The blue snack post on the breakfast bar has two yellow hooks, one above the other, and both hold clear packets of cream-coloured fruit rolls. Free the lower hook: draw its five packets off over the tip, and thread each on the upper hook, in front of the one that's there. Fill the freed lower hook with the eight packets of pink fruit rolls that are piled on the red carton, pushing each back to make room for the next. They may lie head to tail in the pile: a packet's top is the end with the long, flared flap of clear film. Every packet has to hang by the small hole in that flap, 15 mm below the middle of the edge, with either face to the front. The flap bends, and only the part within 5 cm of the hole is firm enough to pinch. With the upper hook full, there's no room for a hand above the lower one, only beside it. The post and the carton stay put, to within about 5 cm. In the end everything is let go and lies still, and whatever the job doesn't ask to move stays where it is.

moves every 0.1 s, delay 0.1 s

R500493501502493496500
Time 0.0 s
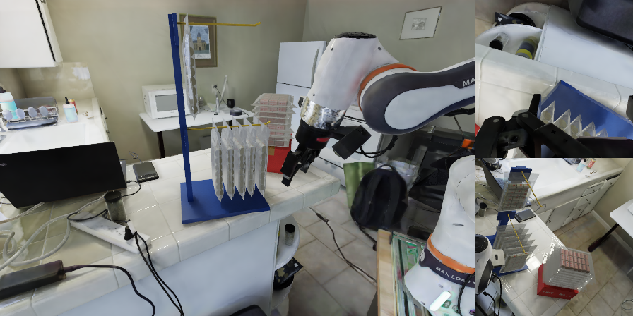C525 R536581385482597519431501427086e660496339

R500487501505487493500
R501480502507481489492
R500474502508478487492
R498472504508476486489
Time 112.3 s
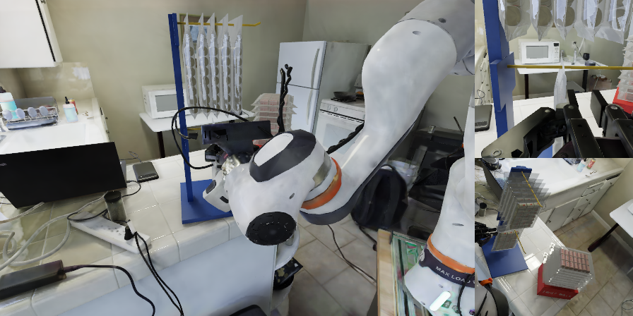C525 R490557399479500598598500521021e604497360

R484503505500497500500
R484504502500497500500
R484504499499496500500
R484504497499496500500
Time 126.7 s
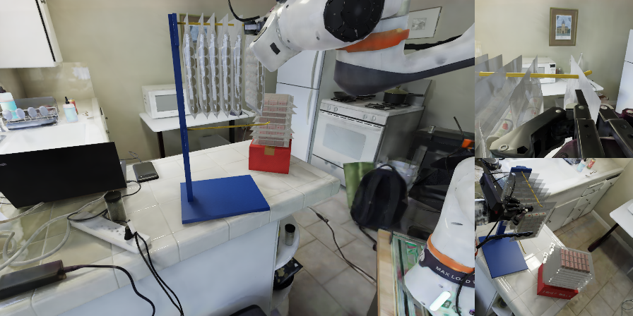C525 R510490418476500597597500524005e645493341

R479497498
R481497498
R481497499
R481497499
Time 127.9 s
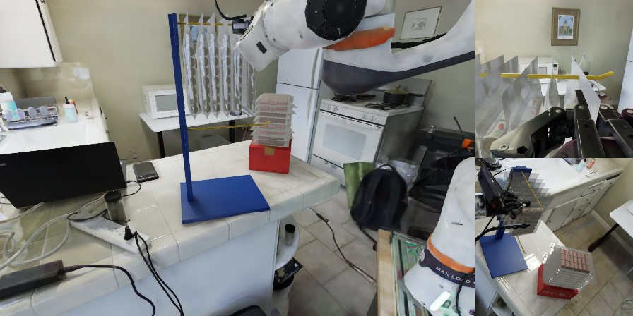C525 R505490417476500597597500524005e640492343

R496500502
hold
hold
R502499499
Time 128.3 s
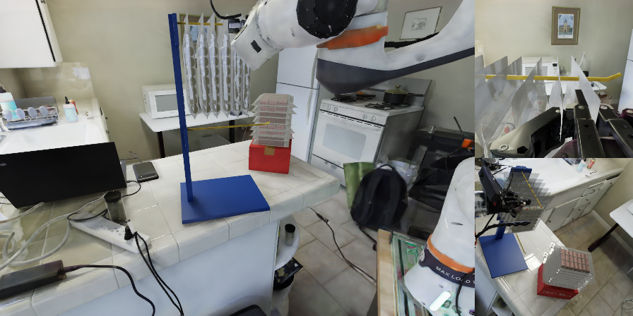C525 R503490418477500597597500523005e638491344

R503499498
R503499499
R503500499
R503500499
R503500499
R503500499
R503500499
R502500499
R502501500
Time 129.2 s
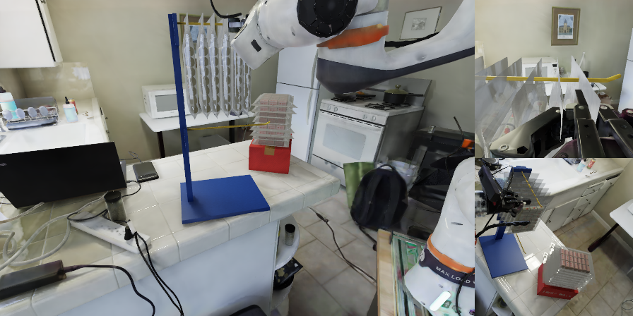C525 R503489417477500597597501523005e638491344

R502502500
R501502500
R501502500
R501502500
hold
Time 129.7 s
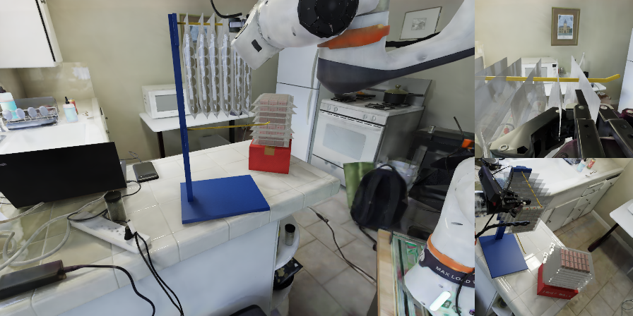C525 R503489417477500597597500523005e639492344

hold
hold
hold
hold
R500500500499500500514
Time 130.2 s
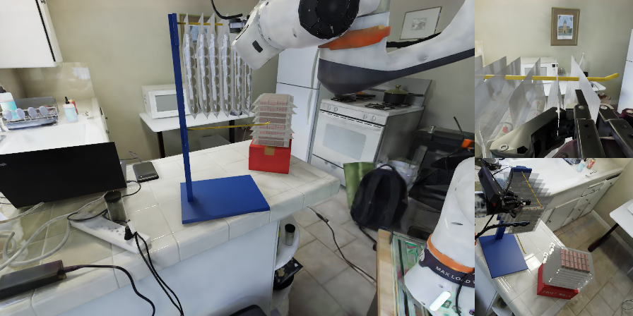C525 R504489417477500597597500523005e639492344

R499500500499500500511
R499500500499500500510
R499502501
R497505502
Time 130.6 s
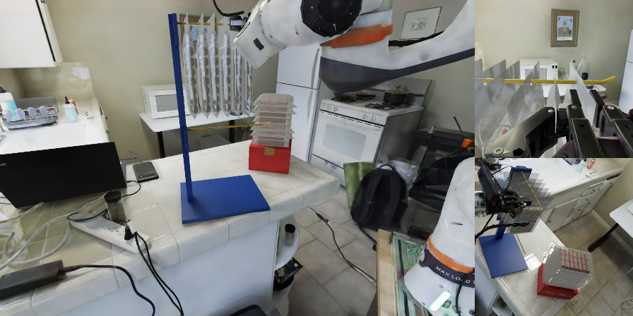C525 R504488417477499597597501523016e639492344

R497506502
R497506502
R497506502
R497505502
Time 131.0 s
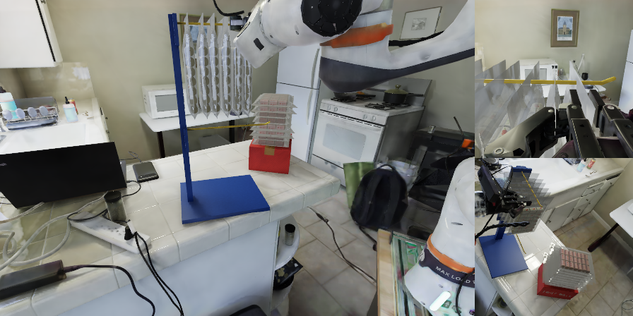C525 R504488417477499597597501523016e639492344

R498503501
R500501493
R502500485
R506498470
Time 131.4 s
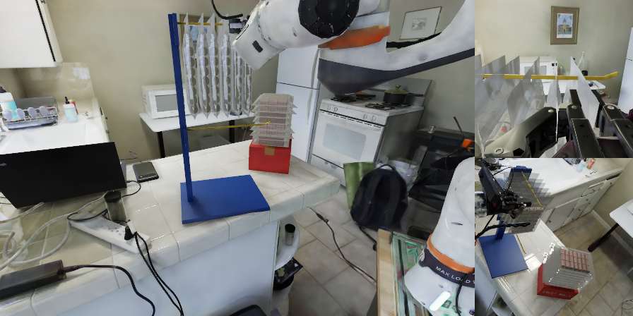C525 R504490417477501597597501523016e639492344

R511497457
R513496459
R519497457501500501500
R523499457501500502500
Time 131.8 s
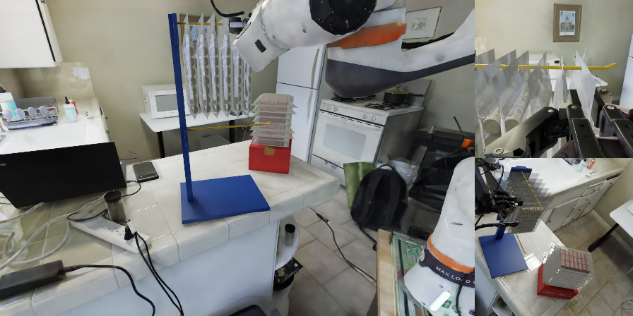C525 R504490407476502597597501524016e640492342

R523501465
R531509473500500507500
R539517480498499513500
R543521486498499516500
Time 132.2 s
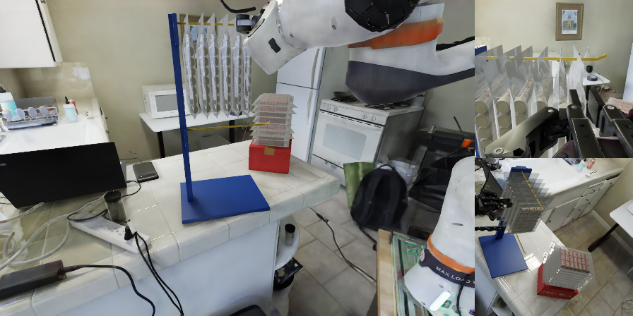C525 R509492397474503597597505526016e647493339

R547524487497498519500
R548525487496496520500
R546524488496495520500
R547525489495495521500
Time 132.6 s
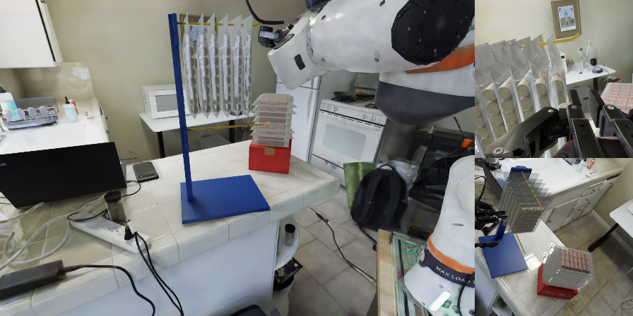C525 R519500393473502596594522526016e658497334

R548527491495494522500
R543525493495495520500
R542526501494494521500
R541528508493493523500
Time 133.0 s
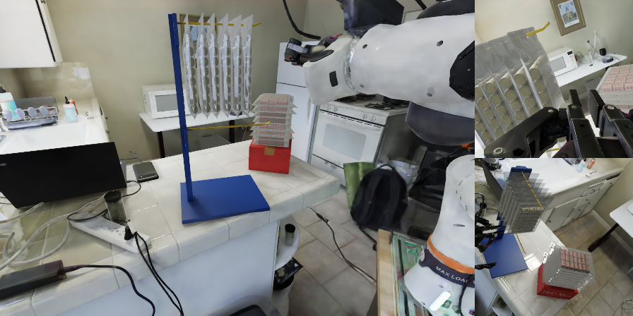C525 R530507391469502595587540528016e670502332

R533523509494494519500
R530522518494494519500
R526520525494493520500
R521517527495493518500
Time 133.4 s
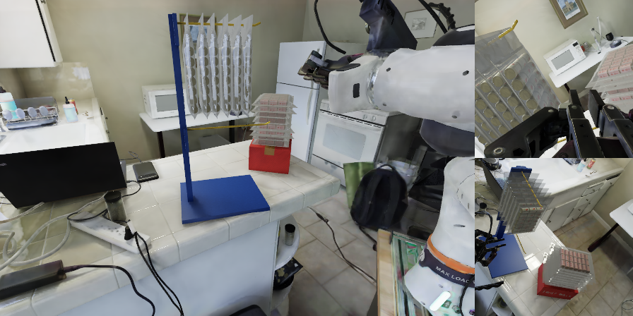C525 R538514396464503593577557528016e680508331

R518518531494493518500
R516518533494494518500
R514518536494494519500
R512520539493495519500
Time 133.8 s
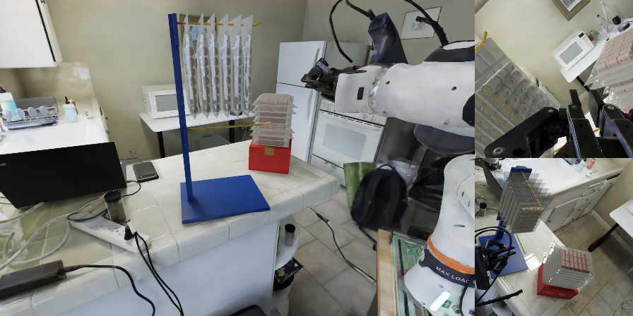C525 R541519405460504591567569527016e685511331

R510521541493495519500
R508520539493496518500
R507522538492497519500
R505525537491497520500
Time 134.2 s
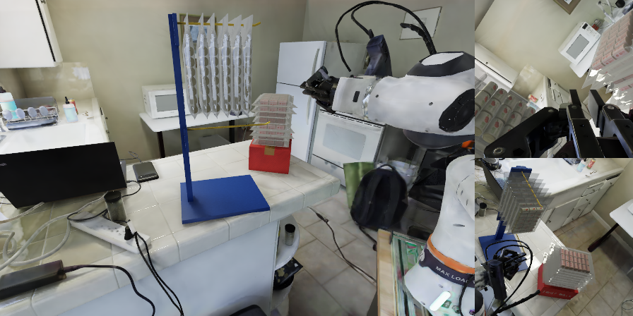C525 R544525418456503590553582523016e686512331

R502523531492497518500
R500527531491498518500
R499529532490498520500
R498525526491498516500
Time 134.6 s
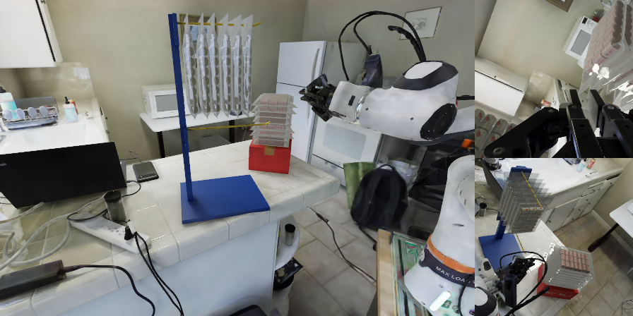C525 R547533430455502589534593515016e683509333

R498527528491499518500
R497528529490499520500
R497522523493499516500
R495520525494500515500e477483515
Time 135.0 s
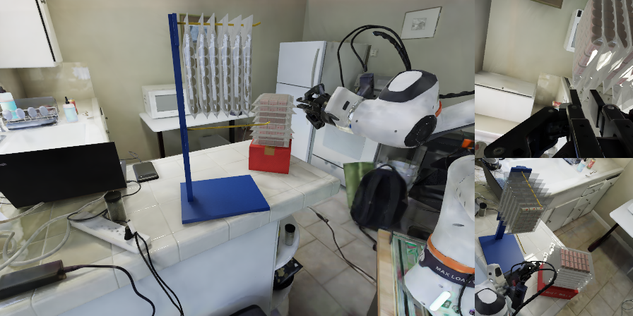C525 R547539437455503589519598507016e679505337

R492515523496501514500e476483516
R491512523496501514500
R490509523497500512500
R488504520499499508500
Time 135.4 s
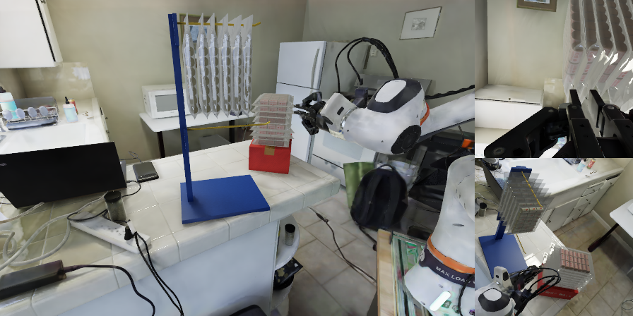C525 R547546444456502590505600500016e674501341

R487500517500499505500
R487497513501499504500
R487495511501498503500
R487495510502498502500
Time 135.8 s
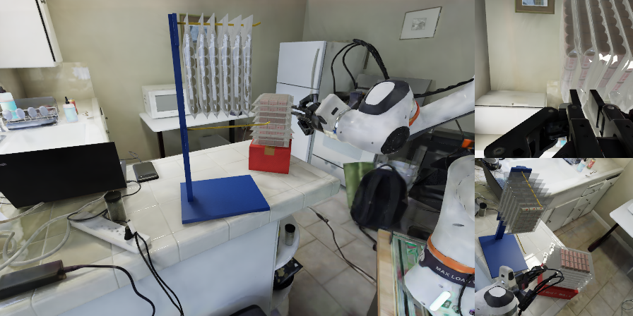C525 R546547449457502590502600498016e669498344

R487496510502498502500
R488497510501498502500
R489497507501498502500
R490497504502498502500
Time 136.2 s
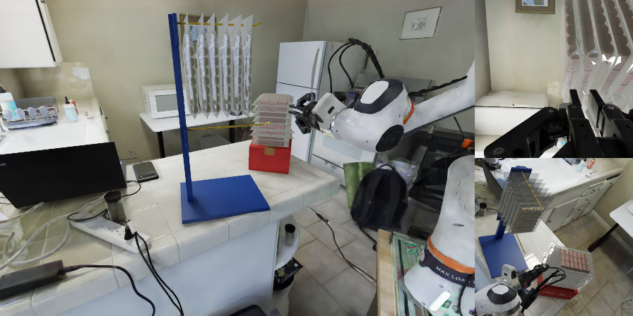C525 R545547451457502590501600498016e667497346

R491496502502498502500
R492496500502498502500
R492495500502498502500
R493495500502498502500
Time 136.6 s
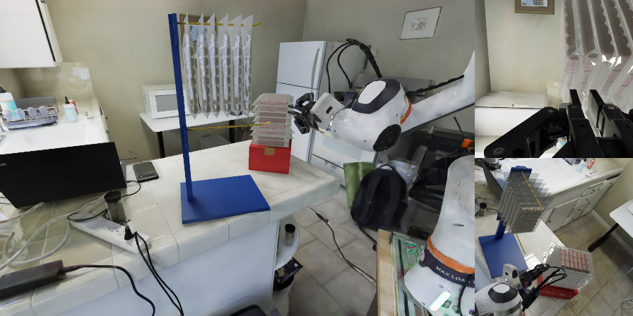C525 R544547452457502590501600499016e666496347

R493496500
R495498500
R497500500
hold
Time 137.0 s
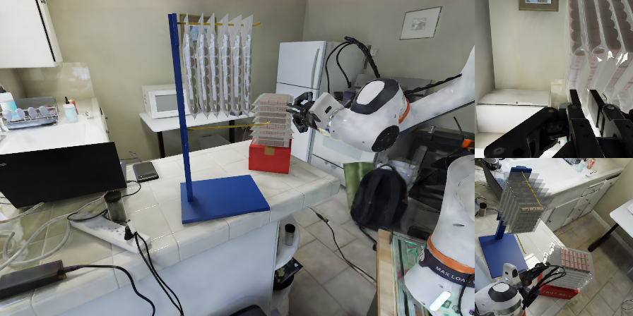C525 R543546452456500590500600500016e665496347

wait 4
R500499500
R499499501
R498499505
R496500508
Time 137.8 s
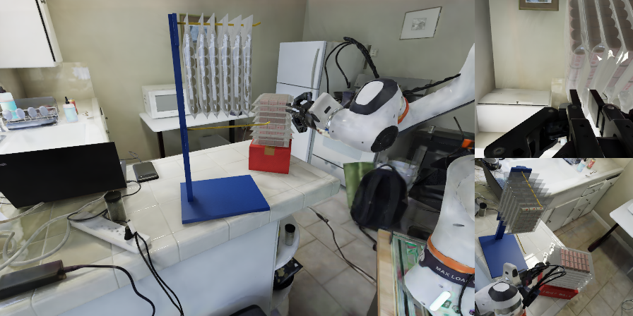C525 R542546452456500590500600500016e665496348

R493501513
R491502516
R491502514
R491502513
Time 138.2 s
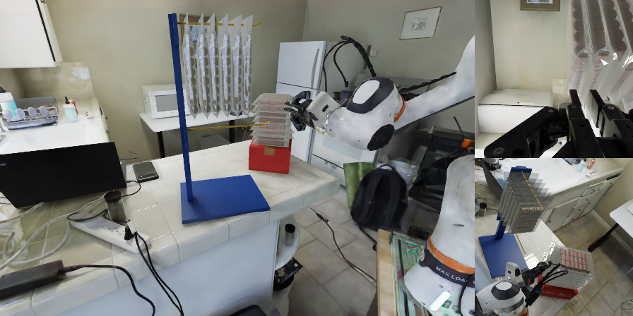C525 R541545455456499590499600501016e663495349

R491502512
R492502512
R493502512
R494502510
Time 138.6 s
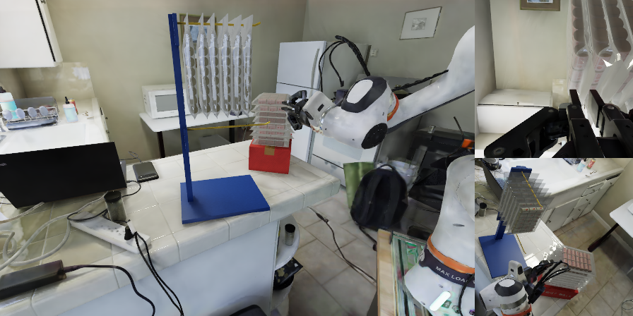C525 R540545458456499590499600501016e660494351

R494502509
R494502508
R495501505
R496502503
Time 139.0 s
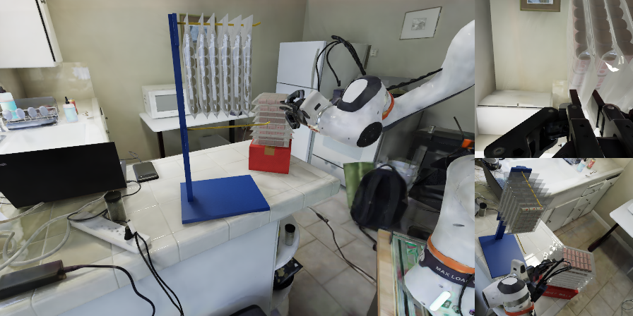C525 R539545461456499590499600501016e657493353

R497502501
R497502500
R498502500
R498501500
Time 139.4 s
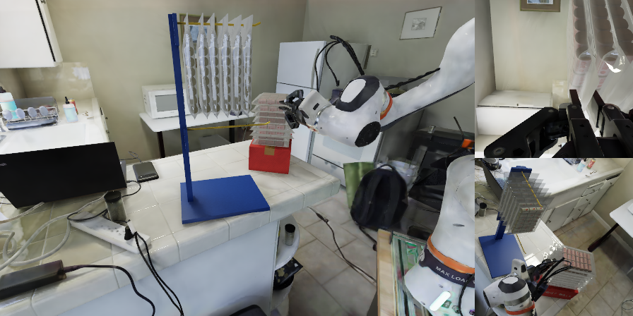C525 R538545461456499590500600501016e657493353

R498501500
R499501500
R499502499
hold
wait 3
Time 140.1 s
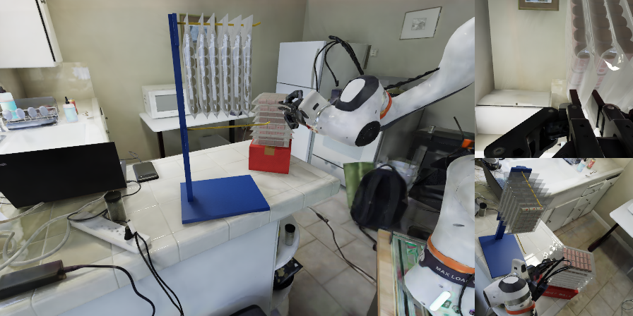C525 R538546461456500590500600500016e656493353

hold
R500500501
hold
R499501503
R498502504
R497502506
R496501507
R496500507
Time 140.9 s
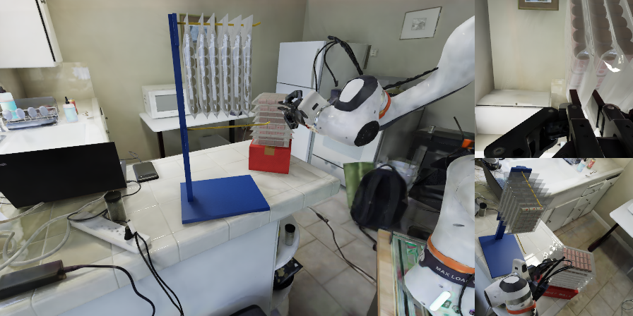C525 R537546462456500590500600500016e655492354

R496500507
R497500505
R498501503
R498501501
